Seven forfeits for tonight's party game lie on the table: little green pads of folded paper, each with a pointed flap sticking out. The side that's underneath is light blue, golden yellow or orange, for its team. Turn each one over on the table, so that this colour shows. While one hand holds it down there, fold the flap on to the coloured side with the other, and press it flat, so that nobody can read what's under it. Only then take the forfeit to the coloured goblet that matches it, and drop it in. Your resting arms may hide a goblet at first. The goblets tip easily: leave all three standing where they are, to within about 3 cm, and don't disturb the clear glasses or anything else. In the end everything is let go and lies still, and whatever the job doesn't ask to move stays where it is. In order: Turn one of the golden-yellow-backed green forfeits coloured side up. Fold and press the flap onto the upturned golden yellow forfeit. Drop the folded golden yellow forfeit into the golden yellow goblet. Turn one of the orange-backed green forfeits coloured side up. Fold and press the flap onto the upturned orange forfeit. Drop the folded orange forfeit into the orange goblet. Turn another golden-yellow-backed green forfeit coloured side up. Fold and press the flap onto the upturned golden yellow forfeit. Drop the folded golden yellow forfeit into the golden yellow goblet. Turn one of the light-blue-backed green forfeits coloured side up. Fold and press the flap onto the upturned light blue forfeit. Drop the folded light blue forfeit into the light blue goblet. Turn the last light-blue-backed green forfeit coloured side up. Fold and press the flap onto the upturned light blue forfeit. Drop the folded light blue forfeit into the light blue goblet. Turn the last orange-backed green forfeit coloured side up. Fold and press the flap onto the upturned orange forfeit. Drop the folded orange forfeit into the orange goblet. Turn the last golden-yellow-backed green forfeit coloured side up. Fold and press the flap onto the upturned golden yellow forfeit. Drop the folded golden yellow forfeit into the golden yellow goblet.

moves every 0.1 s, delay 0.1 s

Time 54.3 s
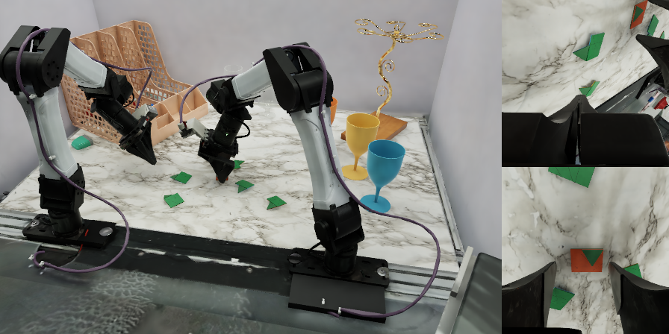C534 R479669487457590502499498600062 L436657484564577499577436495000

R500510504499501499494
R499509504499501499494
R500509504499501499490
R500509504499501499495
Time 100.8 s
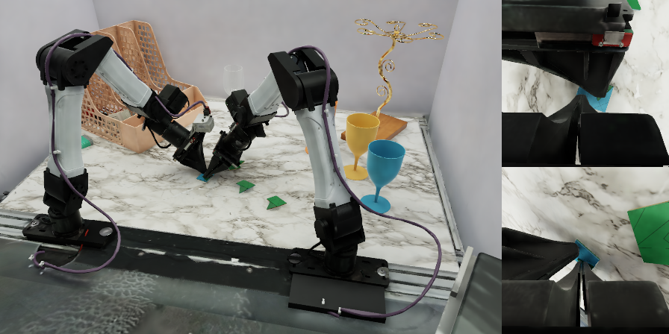C534 R469671486439578514577562486000 L467669490578561486485498401000

R515483497498511486500 L450462490496502502500
R521481497500520473514 L450442490498507499500
R526480499503528462506 L452427490500509495500
R523477499506530458518 L455419496502511493500
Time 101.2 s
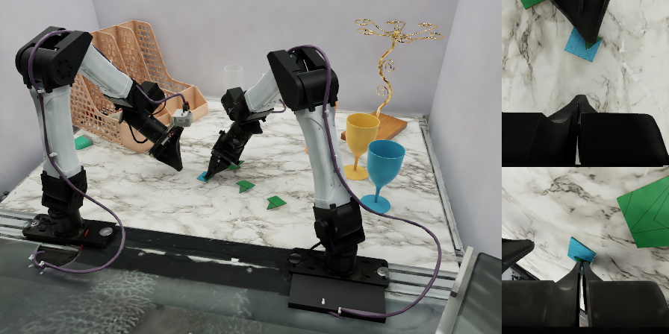C534 R471670485452586517584551480005 L451663490575565487490491401000

R521477498507529456509 L457419495501512492500
R517478500506525462529 L462427497501511493500
R515482501505522466519 L467435497501510493500
R514495501502518472528 L474448497500508494500
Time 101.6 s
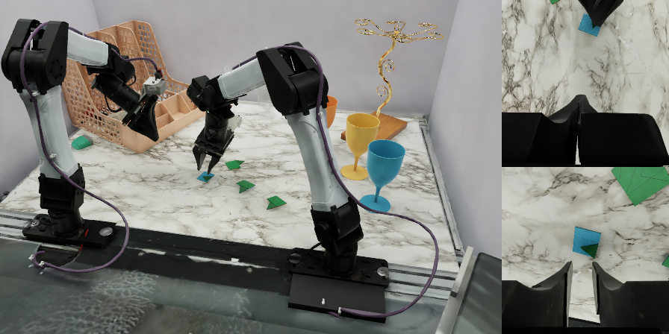C534 R469664485489595530592522466029 L436643496576564487486496401000

R514501499500515476515 L480457499500505494500
R509500501500511484517 L487464502502503494500
R503496505502508491507 L491468505504501495500
R504493505502506495505 L497474503503501495500
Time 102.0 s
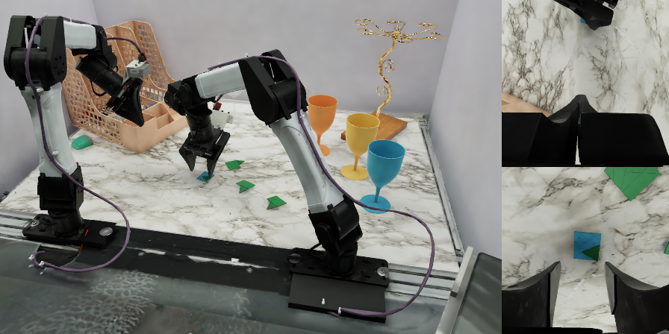C534 R467666485510595531591504458054 L428635498576563485483497401000

R506491504502505497500 L501479500503501495500
R508491502502504497500 L503483498502501495500
R508492502502504498500 L504484498502501495500
R507492502502504498500 L504484498502501495500
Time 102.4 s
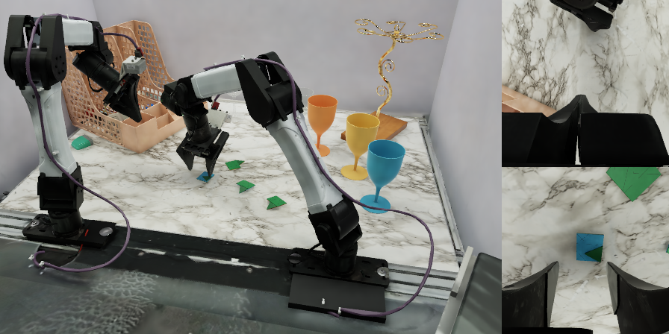C534 R467666486513594531590502457056 L427633499576563486483498401000

R506492502502504498500 L504484498502501495500
R506492502502503499500 L504485499502500496500
R504492502 L503488499502500497500
R502494502 L503492499
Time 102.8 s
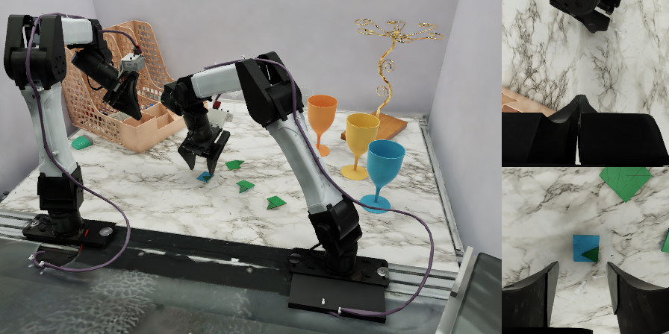C534 R468666486515594531589500455056 L427631499578561485483499402000

R501494501 L501494499
R501494501 L500496500
R500495501 L500496500
R500495501 L500498501
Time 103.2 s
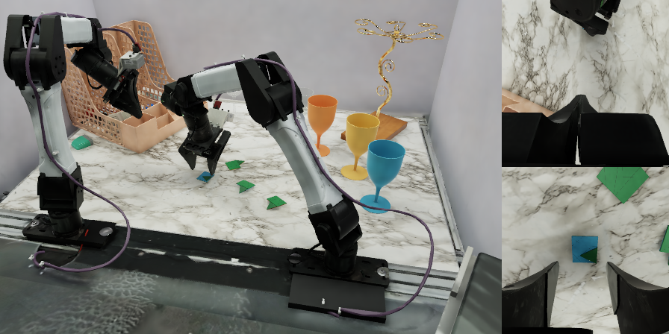C534 R469666486516594531589500454056 L428629499579560485483499402000

R500495501
R500495501
R500497501
hold
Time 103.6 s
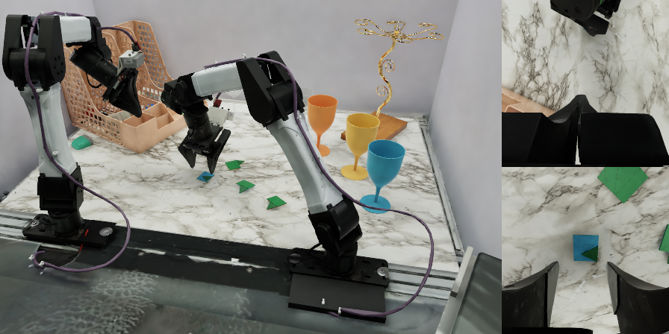C534 R468664486515593532589501454056 L428629498579560486483500402000

R500502499
R500503499
R500503499
R500502499
R500503499
R500502499
R500502499
R501502499
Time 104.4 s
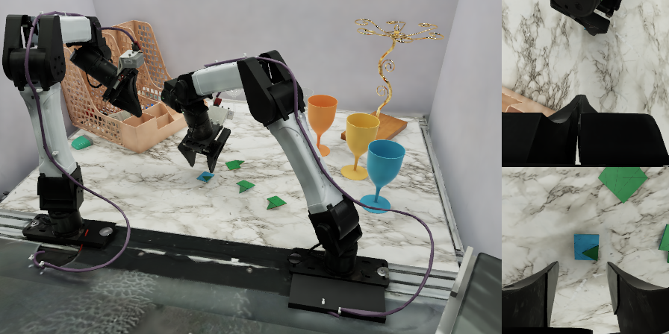C534 R468664486515593532589502454056 L428629499579560487483501402000

R500502499
R500502500
hold
hold
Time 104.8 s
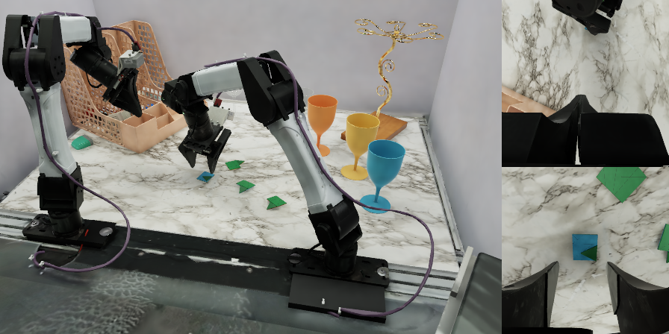C534 R469664486515593532589501454056 L428629499579560487483501402000

R499507501499501499500
R500512501
R500515501498501498500
R501517502497501498500
R501520501497501497500
R501522500496501497500
R500521501497501497500
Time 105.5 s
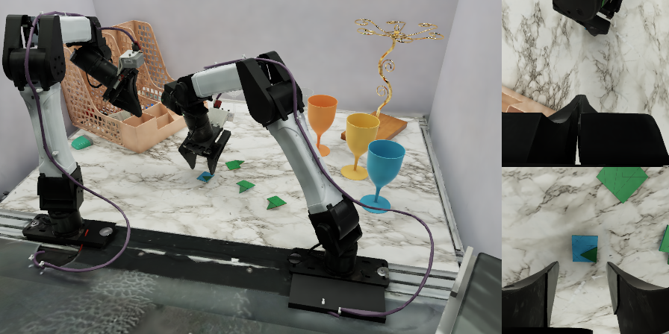C534 R469666486516594531589500454056 L428629499579560487483501402000

R500519502497501498500
R499516502498501498500
R499515503
R498513503498501499493
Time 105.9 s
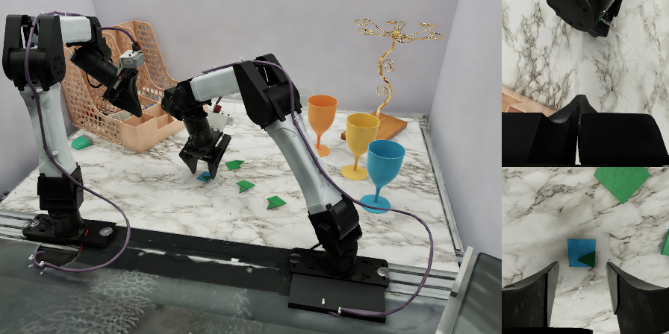C534 R469669485518594529589497454056 L428629499579560487483501402000

R498511503499501499493
R498510503499501499490
R498509503499501499495
R498509503
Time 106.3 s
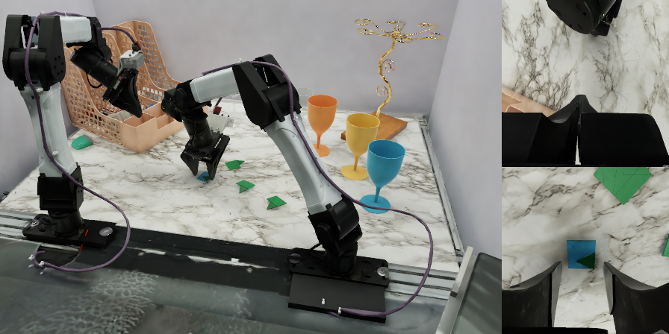C534 R469670485518594529589497454047 L428629499579560487483501402000

R499508503
R500505501
hold
R502501500499501500482
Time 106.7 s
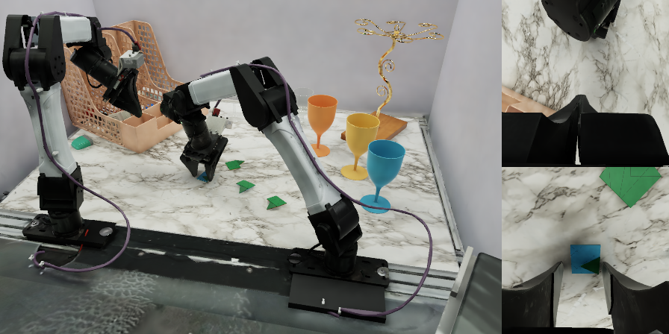C534 R468671486519594529589496454046 L428629499578561487483501402000

R502501499499501500482
R502501499499500499487
R502501499
hold
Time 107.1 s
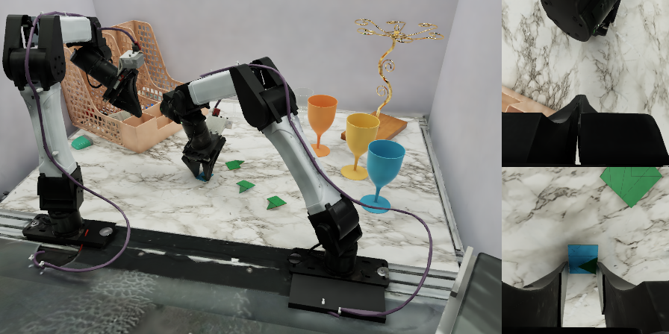C534 R468672486519594529588497454033 L428629499578561487483501402000

hold
R501501500500500500506
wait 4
R502501499
R502501499
R502501499
R508488493497500497500
R514476487495500495500
R520453486495499495500
R522432487497499496500
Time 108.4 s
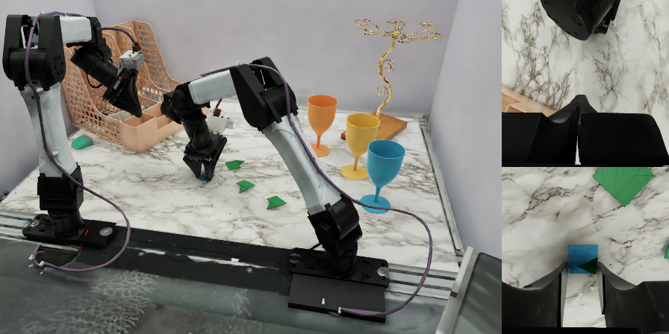C534 R470671485522594526588492453033 L428629499578561487483501402000

R525411492502498499500 L500499499499500500500
R530397493507497501500 L500499498498499500500
R541396492511496500500 L504493499496496501500
R551403490513496498500 L508486501495493502500
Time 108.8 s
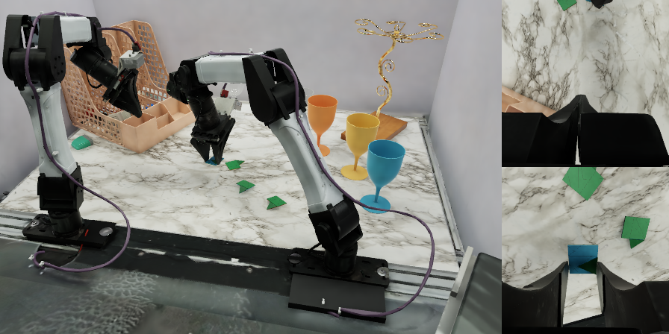C534 R477653483524594524588490453033 L428629499578561487483500401000

R560417487514496496500 L522479505497484507514
R567430483513496493500 L534474508499477512508
R573442481512495491500 L553477502502464519527
R574447482514495491500 L563481497504452523518
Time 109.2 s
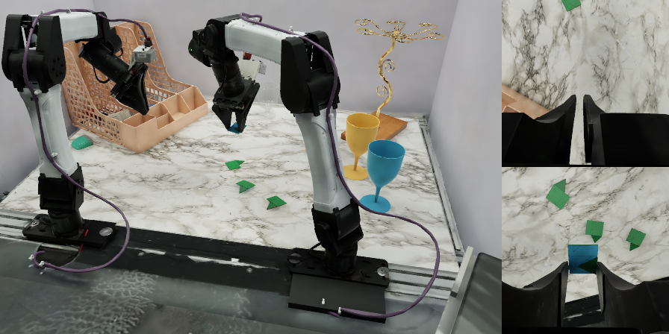C534 R494628480524590536588496453033 L434625499574567491494494400012

R577453482515494491500 L563500486501448528535
R577456483516493492500 L561516480497447532521
R575460486518492493500 L559530476492447535526
R573465489518490493500 L555536476490449535513
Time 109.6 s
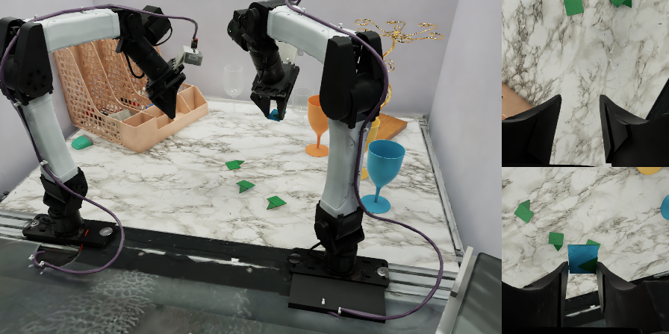C534 R519616473529585545589494454033 L455624487552585508523495403048

R571472491519488493500 L549536484488450534511
R570476493519487493500 L543535484486452533500
R568484495520486493500 L543537484484456529500
R565488497520484494500 L545540482483461526500
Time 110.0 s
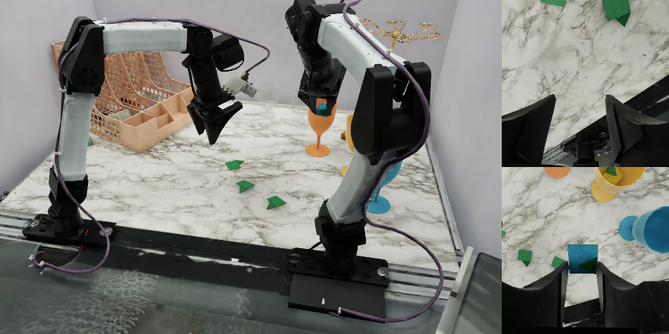C534 R545610466533576556589495454033 L476638480517598506559495419061

R560498499518486494500 L543543484485470519500
R555503501516488494500 L541543489488476513500
R543510504513490495500 L530539494493485506500
R534514506510492496500 L525532498497491502500
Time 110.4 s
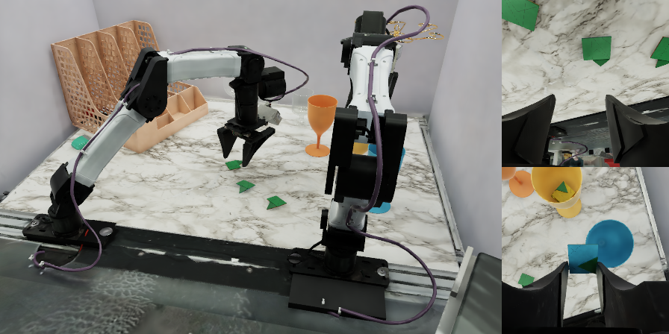C534 R569614458537569562587497451033 L492654478499600494579497439061

R522514507508494497500 L513522497499496501500
R515511506507496498500 L509515497501499500500
R507501509508496497500 L504508497
R503492512508495497500 L503504498
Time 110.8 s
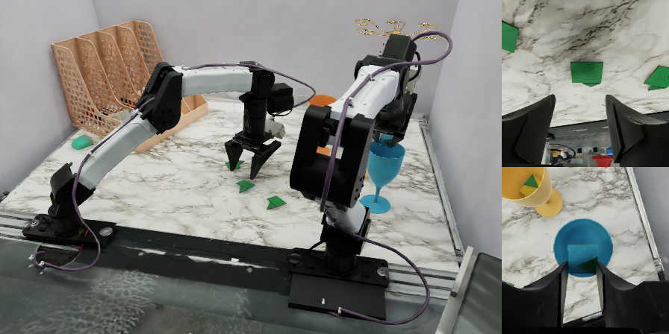C534 R578624454538571559586497448033 L495662477496599491583498444061

R500487515509494496500 L503502499
R500486515509494496500 L503501499
R500486514508495496500 L503500499
R500487513508496497500 L503500499
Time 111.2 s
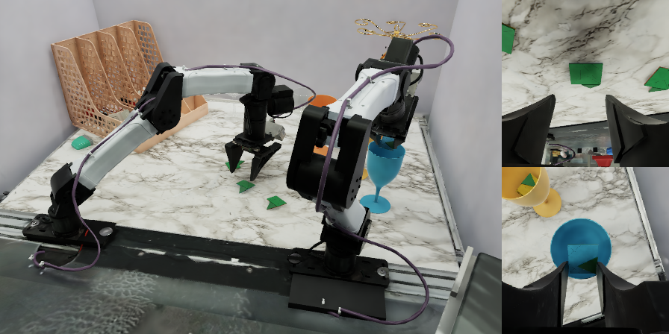C534 R578624454538570560586498449033 L495663477495599491583499444061

R500488511507496497500 L502499500
R499491509506497498500 L502498500
R499494506504498498500 L501498501
R499498503 L501496501
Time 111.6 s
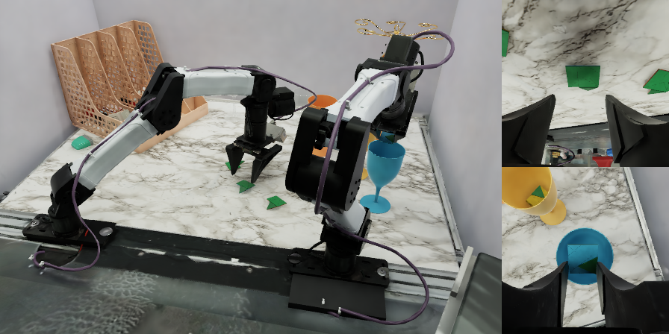C534 R579621457537565566588498452033 L496664476496599491583498444061

L501496501
R500503499 L500496501
R500503498 L500496501
R500502499 L500496501
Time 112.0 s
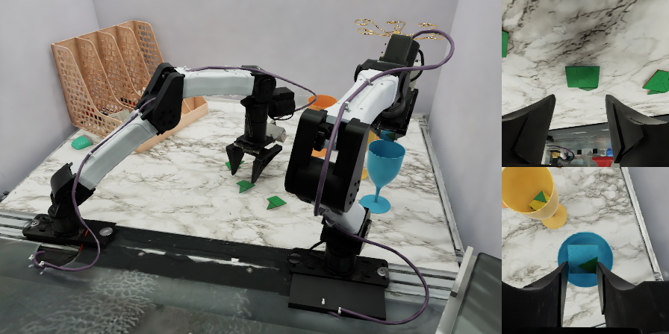C534 R579621458538564567588499452033 L496664477496599491583498444061

R500502499 L500496501
L500496501
R500502499 L500496501
L500496501
L500497501
L500498501
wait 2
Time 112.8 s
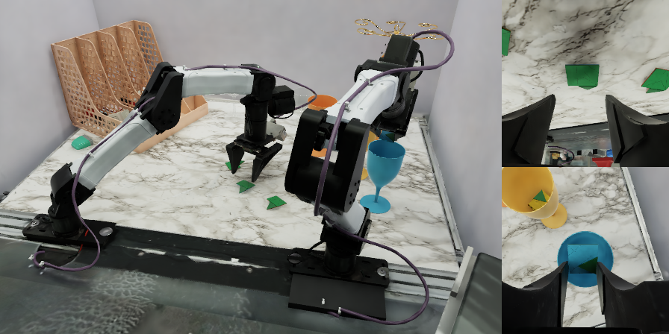C534 R579621458538564567588499452033 L496663477496600492583498444061

hold
R499501499499500501514 L501506500499501500500
R499501499499500501514 L501511500
R499501499499500501512 L502515500499501502500
L500515500
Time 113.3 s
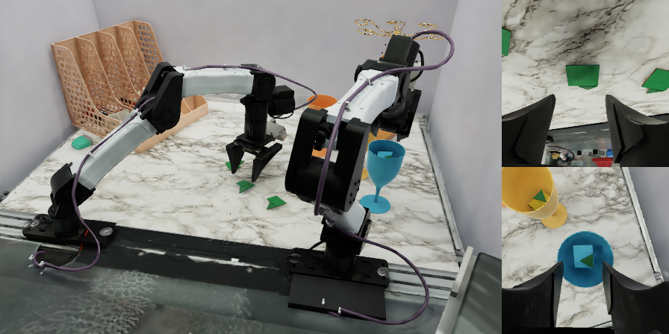C534 R579621458538564567588499452046 L496664477497600492583498444061

L500518499498501503500
L500522499498501504500
L499525498497501504500
L499527498497501505500
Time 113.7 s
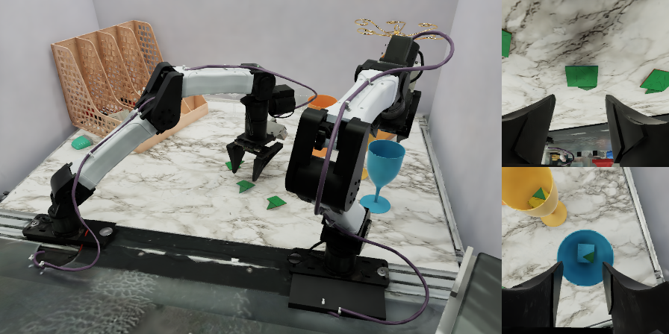C534 R579622457537565566588499452046 L497663477497600492583498444061

R501498501 L498527498497501505500
R501497501 L498526498497501505500
R501497501 L498524498497501504496
R501497501 L499521498497501504495
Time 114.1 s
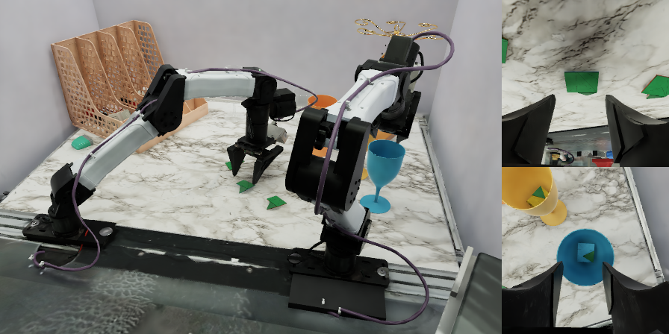C534 R578622457537566566588499452046 L497666477496600492583499444061

R501497501 L499519498498501503491
R501497501 L499519498498501503494
R501497501 L497519498497501504500
R501497501 L496519497497501504500
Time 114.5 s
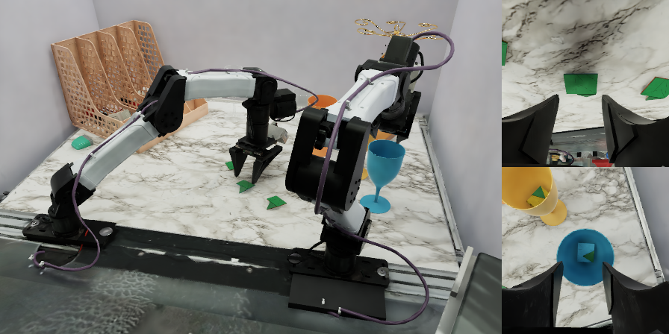C534 R578622457537566566588499452046 L497666477496600492583498444052

R501497501 L497518497497501504500
R501497501 L498513498498500502500
R501497501 L500506499499500501483
R500498501 L501499500500500499483
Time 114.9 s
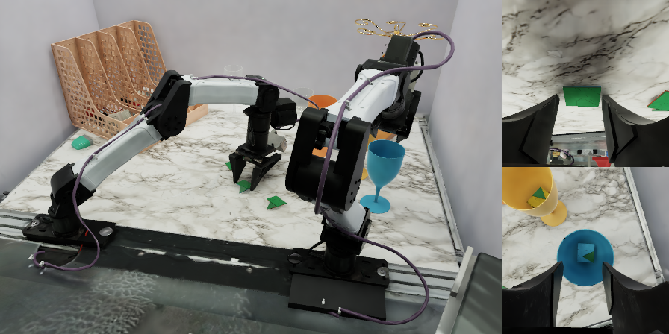C534 R579622457537566566588499452046 L496671477492599490583500444050

L501498499500500499487
L501498500
L500498499
L500498499
L500498500500500500506
L500498500
L500498500
hold
hold
hold
hold
hold
L501498500
L501498500
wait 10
L502490505502501498500
L502481509503503497500
L511466520514509487500
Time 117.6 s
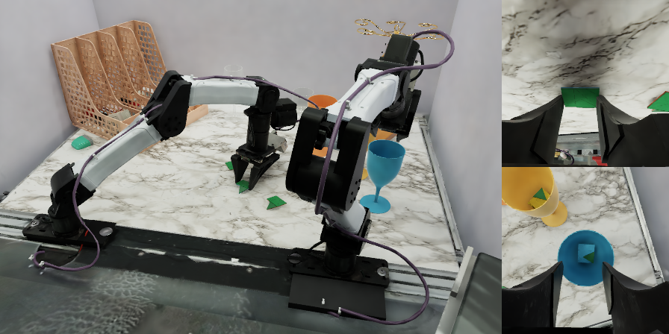C534 R578621457537565566588499452046 L497671477493599490582500443039

L518453529523515478500
L515449528532521470500
L521443527538525462500
L521450521539528457500
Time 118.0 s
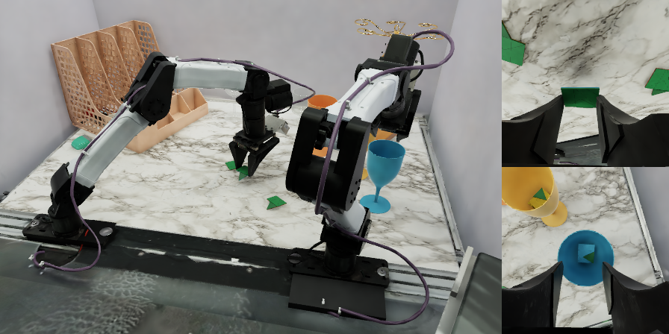C534 R578621457537565566588499452046 L496660480508600505575497433039

L523457518537530456500
L521467516534530455500
L519470514532531454500
L517468510529532451500
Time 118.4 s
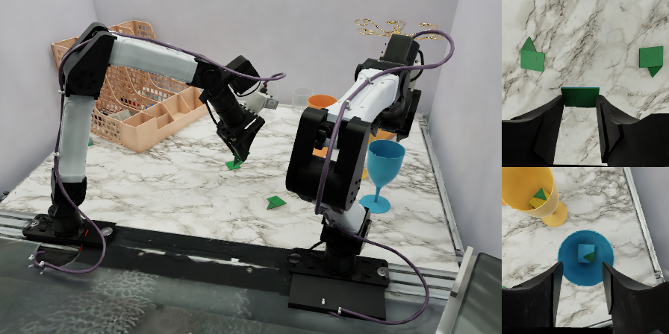C534 R578621457537565566588499452046 L494649479547585525552496415039

L515461508528534447500
L510458509525533445500
L505456506524534444500
L499464503521533447500
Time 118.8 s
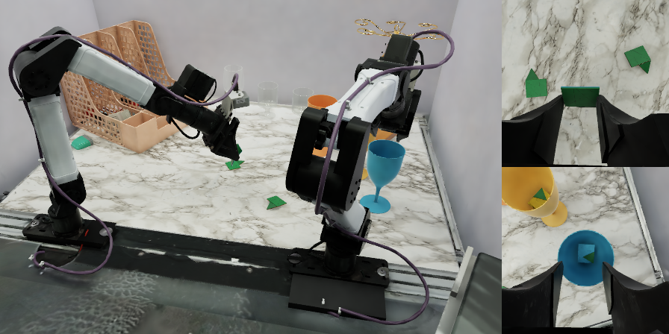C534 R578621457537565566588499452046 L491646479582554520527496404039

L492471501519533450500
R501502497499502500500 L486490503515527459500
R502503495498503501500 L480513506510523468500
R496498493497507502500 L478532506504514481500
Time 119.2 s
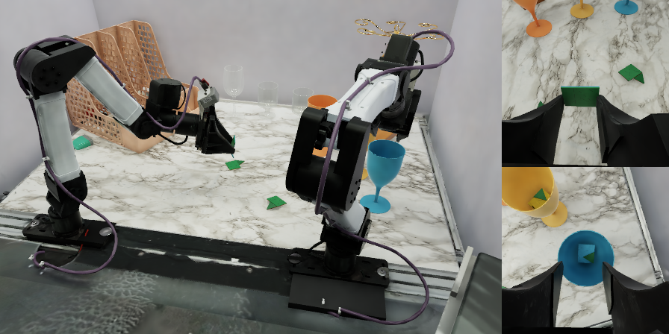C534 R578621458537565566588499452046 L489643482597521508508500400039

R491493491496511502500 L480540506500507490500
R470486497496510505500 L485529501501504494500
R455483502497510508500 L489518498502503496500
R434491509494505516484 L486511496502503497500
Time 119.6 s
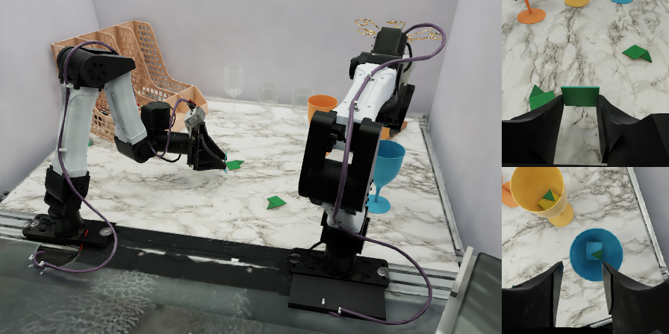C534 R572617459537566566587501450046 L483657485599511499500497400039

R424502512491502522484 L482512496
R419513515488498527474 L477513496499502500500
R417520516486494529486 L475513496
R418526517485491531481 L474511496499502501524
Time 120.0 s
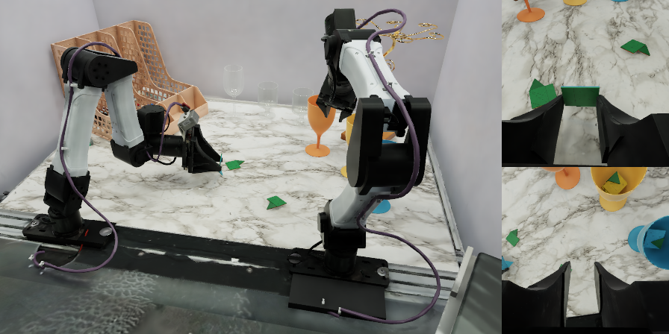C534 R546615468517574565589517458022 L479659485600510498499497400039

R416526517486487532491 L474510495499502501524
R416526519488484533486 L473512493496502503519
R415527523490482533494 L473513492493502505500
R418531524491481532500 L474513489491502512500
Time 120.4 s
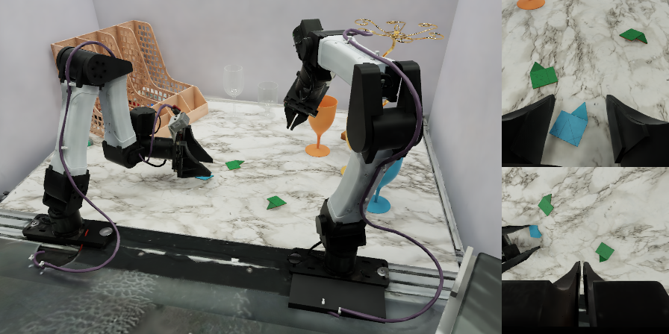C534 R522626473487584552587535465001 L472661485599511499499494400062

R420537522491480531500 L475512486489503518500
R426547518490480528500 L475510484494509528480
R431555515489480525500 L473512484499514537480
R442558511491483520500 L481513499505514538460
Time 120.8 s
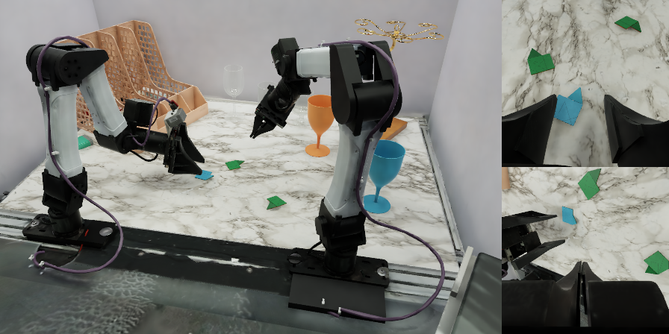C534 R499638482457582539581554475000 L467659484597523496498492400051

R451558509492486516500 L486514507510513539472
R466552503494491511500 L492513510512512535464
R476546500496494507500 L498512511513511529482
R488538493495496503500 L497518503507507519491
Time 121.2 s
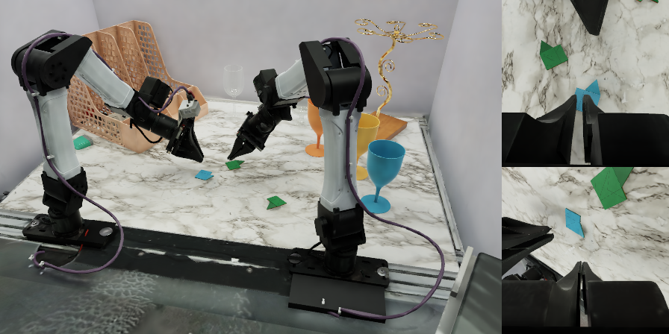C534 R486657485444579525576561479000 L468656490588548493490503401005

R495533487494497501500 L494527499500504512500
R499522487494498501500 L493527497496501507500
R501515486495498501500 L496521498496501504500
R501508487495498501500 L498513499498501502500
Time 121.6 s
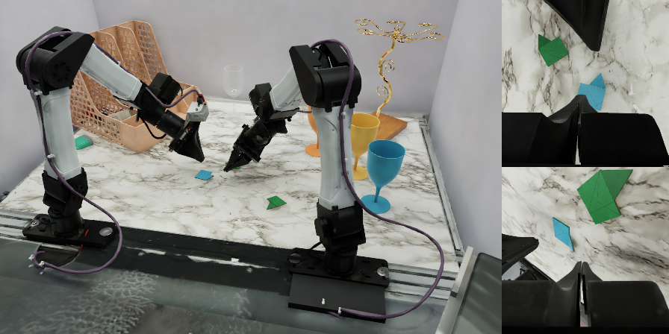C534 R484665485443579523576561479000 L468659491581558491485506401000

R501506488496498501500 L498510500
R501506487495498501500 L498510500
R501506487495498500500 L498510500
R501506488495499500500 L498509500
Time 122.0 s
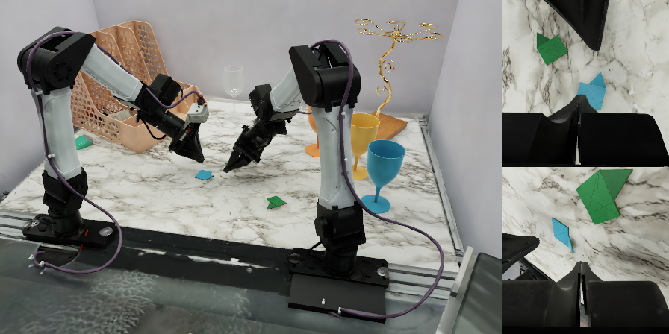C534 R483666485442578523576562479000 L467660491581558491485506401000

R501505490496499500500 L499507500
R501504492497499500500 L500502500
R501503495
R501501497
